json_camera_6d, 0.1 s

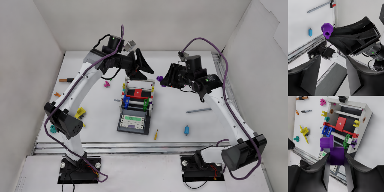R 97 -64 816, -55 -20 81, 80 12 58, 23. L 16 -97 768, 81 10 57, 55 -46 -70, 49. Camera 946, 0 -53 -85
{"right": {"position": [0.097, -0.064, 0.816], "rotation": [0.211, -0.973, -0.096, 0.805, 0.117, 0.582], "gripper": 0.023}, "left": {"position": [0.016, -0.097, 0.768], "rotation": [-0.197, -0.881, 0.430, 0.547, -0.462, -0.698], "gripper": 0.049}}

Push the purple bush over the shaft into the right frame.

{"right": {"position": [0.097, -0.064, 0.815], "rotation": [0.211, -0.973, -0.096, 0.804, 0.117, 0.583], "gripper": 0.000}, "left": {"position": [0.032, -0.092, 0.802], "rotation": [-0.203, -0.867, 0.455, 0.568, -0.483, -0.667], "gripper": 0.050}}
